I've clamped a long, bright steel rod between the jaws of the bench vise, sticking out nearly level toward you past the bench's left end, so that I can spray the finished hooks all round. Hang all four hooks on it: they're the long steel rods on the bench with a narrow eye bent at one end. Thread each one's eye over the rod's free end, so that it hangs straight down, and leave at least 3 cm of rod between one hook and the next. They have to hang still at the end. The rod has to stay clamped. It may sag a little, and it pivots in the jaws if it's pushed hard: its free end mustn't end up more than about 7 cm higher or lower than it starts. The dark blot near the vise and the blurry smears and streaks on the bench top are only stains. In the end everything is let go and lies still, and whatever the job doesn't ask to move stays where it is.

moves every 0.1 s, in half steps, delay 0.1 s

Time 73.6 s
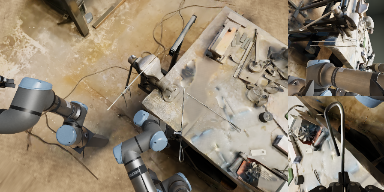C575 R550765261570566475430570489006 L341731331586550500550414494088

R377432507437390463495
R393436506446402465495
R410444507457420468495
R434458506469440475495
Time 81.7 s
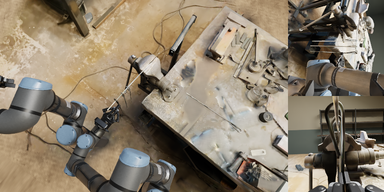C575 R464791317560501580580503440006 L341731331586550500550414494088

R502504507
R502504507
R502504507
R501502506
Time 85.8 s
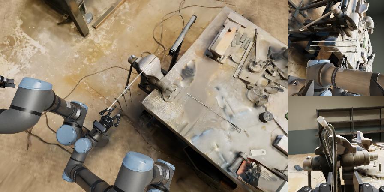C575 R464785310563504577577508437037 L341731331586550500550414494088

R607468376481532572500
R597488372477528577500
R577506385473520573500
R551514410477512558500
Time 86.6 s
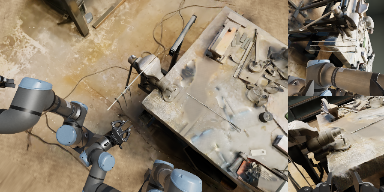C575 R482780287564545562555530422037 L341731331586550500550414494088

R502504497
hold
hold
R504502501498502499500
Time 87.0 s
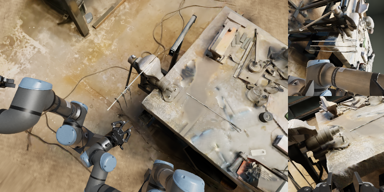C575 R482781286563547562554530422037 L341731331586550500550414494088

R512504504496506499500
R527508511492512501500
R542512521486520502500
R562518529482530503500
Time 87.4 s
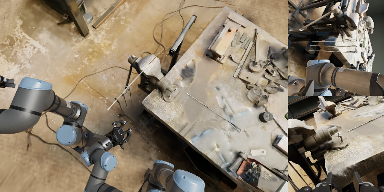C575 R484781287565548560553529420037 L341731331586550500550414494088

R579524535477538507500
R597530542473546509500
R612536549469550513500
R628542554465556518500
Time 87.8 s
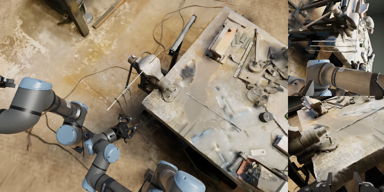C575 R493784291571554545539522411037 L341731331586550500550414494088

R645548559463560524500
R659554563461562530500
R675558566463562537500
R690562567466562542500
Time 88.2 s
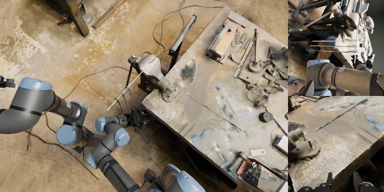C575 R509790297573566518515510402037 L341731331586550500550414494088

R706564569471562549500
R722566567476562553500
R741566564484560556500
R689550548489544542500
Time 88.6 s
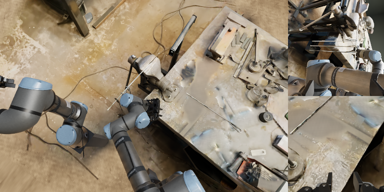C575 R533797305560579490488497401037 L341731331586550500550414494088

R702548541496542543500
R719548534501540544500
R751550526508542547500
R704540517507534536500
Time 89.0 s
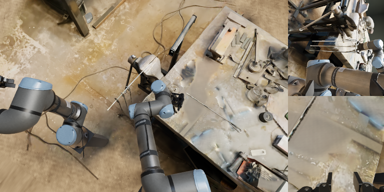C575 R558804311540589478471489405037 L341731331586550500550414494088

R723540506513532536500
R736540493517532534500
R762542479521532535500
R711532479519526528500
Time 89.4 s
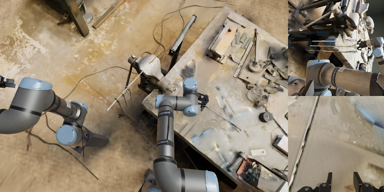C575 R585809312522595478459488410037 L341731331586550500550414494088

R718530464521524525500
R720528453524522522500
R728528439525522520500
R728528429528522517500
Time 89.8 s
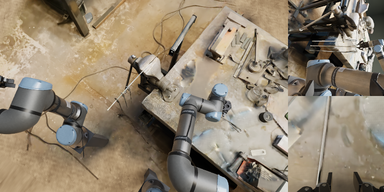C575 R612812309509598485451491413037 L341731331586550500550414494088

R713524422526520513500
R686520424523518510500
R650516433519514508500
R610512449513510506500
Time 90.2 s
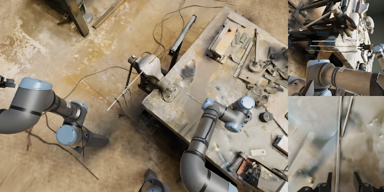C575 R638815300502600495444497417037 L341731331586550500550414494088

R570508466509506502500
R542506480504504501500
R522504489
R512504494
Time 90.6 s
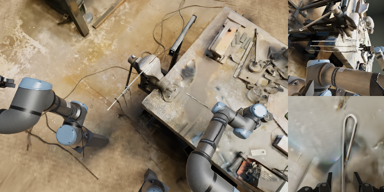C575 R648816295500600500442500419037 L341731331586550500550414494088

R507504498
R504504498
R503502500
hold
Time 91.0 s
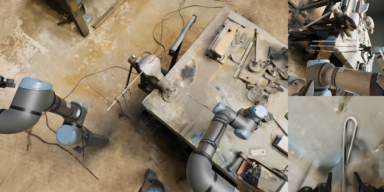C575 R649816295500600500441500419037 L341731331586550500550414494088

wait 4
R492506501
R488512503
R486512504
R483514505
R483516505
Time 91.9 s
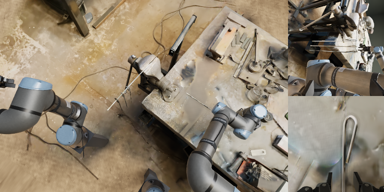C575 R648818295500600500441500419037 L341731331586550500550414494088

R485516506
R486516504
R489516504
R490516503
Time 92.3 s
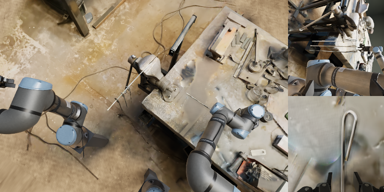C575 R646820295500600500441500419037 L341731331586550500550414494088

R492516504
R493516502
R496516502
R497516500
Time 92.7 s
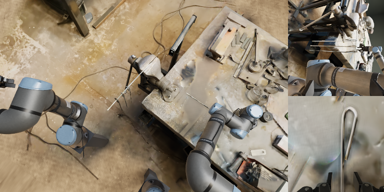C575 R645821296500600500441500419037 L341731331586550500550414494088

R499516502
R499514502
R499512502
R500510500
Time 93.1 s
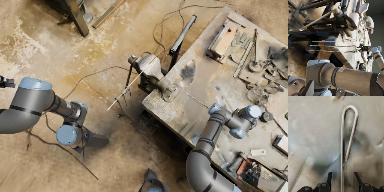C575 R645823296500600500441500419037 L341731331586550500550414494088

R500510500
R500510500
R498510499
R498510499
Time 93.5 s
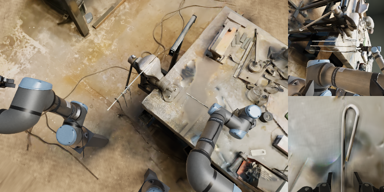C575 R645824296500600500441500419037 L341731331586550500550414494088

R498510499
R500510500
R500510500
R500510500
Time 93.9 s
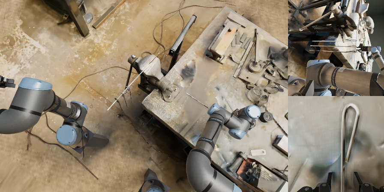C575 R645825296500600500441500419037 L341731331586550500550414494088

R500510500
R500508500
R500506500
hold
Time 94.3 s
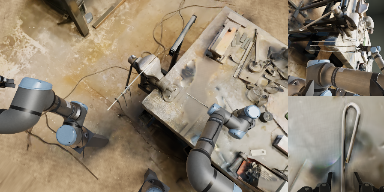C575 R645826296500600500441500419037 L341731331586550500550414494088

hold
hold
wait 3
R500500500500500500463
R499500502500500500463
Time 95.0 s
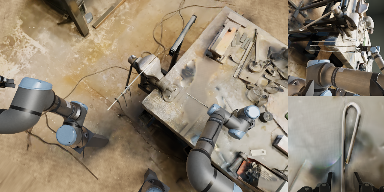C575 R645827296500600500441500419037 L341731331586550500550414494088

R499500502500500500463
hold
R500500500500500500474
R500500500500500500488
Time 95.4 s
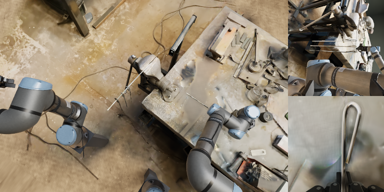C575 R645827296500600500441500419009 L341731331586550500550414494088

R500500500500500500495
R500500500500502500495
R500500500500500500495
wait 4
R500488500
R500476500
R500470500
R500458500
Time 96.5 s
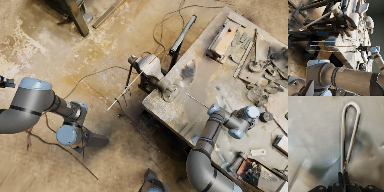C575 R645826296500600500441500419006 L341731331586550500550414494088

R502452501
R502454501
R502464501
R502474501
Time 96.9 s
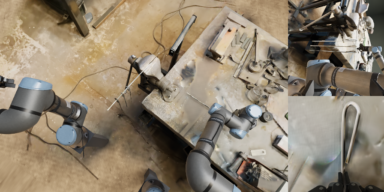C575 R645822296500600500441500419006 L341731331586550500550414494088

R502484501
R502490501
R500492500
R500496500
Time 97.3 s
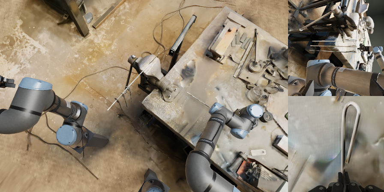C575 R645819296500600500441500419006 L341731331586550500550414494088

hold
hold
hold
hold
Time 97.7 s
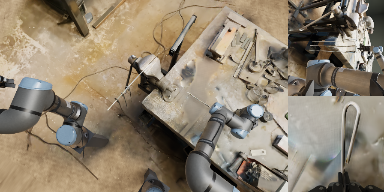C575 R645819296500600500441500419006 L341731331586550500550414494088

hold
R492498494498502503495
R474482474492502507495
R446460446486504514495
R414432416478506521495
R383406386469506526495
R364388363462508531495
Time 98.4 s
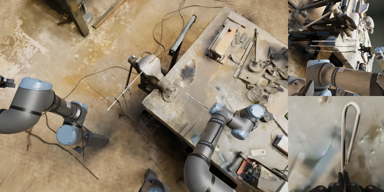C575 R640815290495600495440493420006 L341731331586550500550414494088

R352376349460508534495
R353376347461508533495
R369386360465506528495
R396410389473506522495
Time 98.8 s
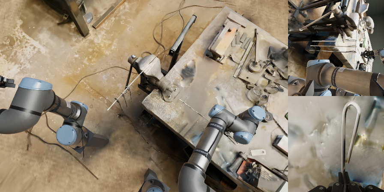C575 R623801273482596480440473425006 L341731331586550500550414494088

R429438425482504513495
R458464456488502508495
R477480477493500505495
R489490488
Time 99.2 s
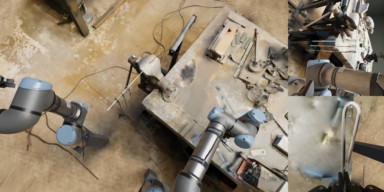C575 R613792263475592471441462429006 L341731331586550500550414494088

R494496495
R497498498
hold
hold
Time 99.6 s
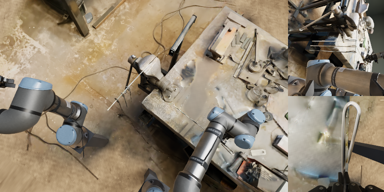C575 R612791262474592470442460429006 L341731331586550500550414494088

R496500505
R486500512497498498495
R467500522494496495495
R443500533486492492495
R415500545482486488495
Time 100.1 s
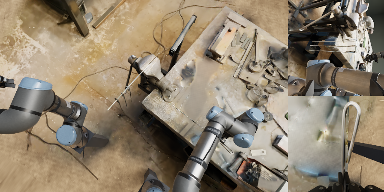C575 R610791263475592469442460429006 L341731331586550500550414494088

R391498554477482484495
R367496560473476479495
R346494564470472473495
R328492565469468465495
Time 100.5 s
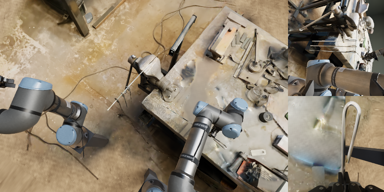C575 R598791270483590459445457428006 L341731331586550500550414494088

R312490562468464459495
R301486556472460452495
R294482550477456446495
R288478541483452441495
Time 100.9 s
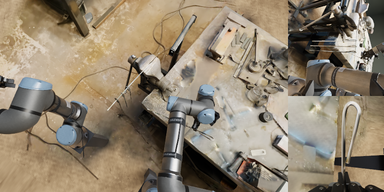C575 R576789278504585447449456426006 L341731331586550500550414494088

R285474533489446437495
R284470524497444433495
R285466516505440433495
R289462508514436434495
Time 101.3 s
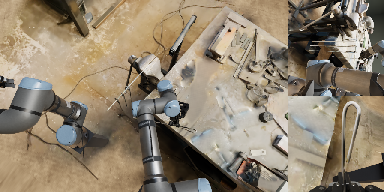C575 R550786282536576446455463418006 L341731331586550500550414494088

R292460501523434436495
R294458495529432441495
R299458488535432446495
R306458483541432451495
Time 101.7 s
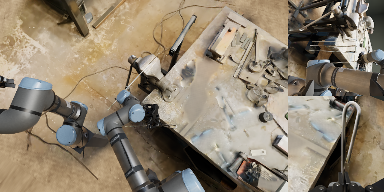C575 R524781283568565466472480406006 L341731331586550500550414494088

R314460477544432458495
R323460471546434465495
R333462469545436472495
R345464466545438479495
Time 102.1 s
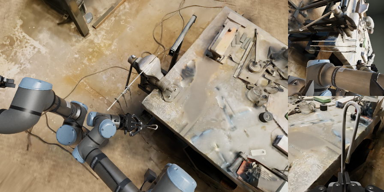C575 R501776280584554498497500400006 L341731331586550500550414494088

R359468465541444484495
R377472465537450489495
R395478468532456492495
R417482472525466494495
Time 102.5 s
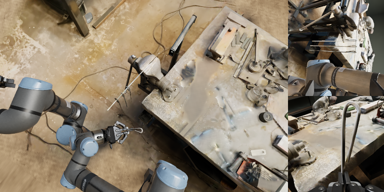C575 R484772276585545527522516404006 L341731331586550500550414494088

R441488481518474497495
R462492487511484499495
R479496494506490499495
R490500497
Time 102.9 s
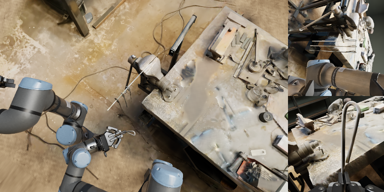C575 R476770273582541540533523409006 L341731331586550500550414494088

R496500499
hold
hold
R495506509502496497495
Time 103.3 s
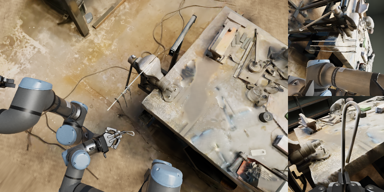C575 R475770273581541542535524409006 L341731331586550500550414494088

R483514530504486485495
R465528559507470469495
R440544588507452452495
R415562606507436439495
R392580613505426430495
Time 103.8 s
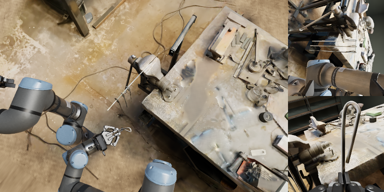C575 R471773279580531552547522415006 L341731331586550500550414494088

R381592607502424430495
R384594591500430436495
R404582566497444449495
R434560542496462466495
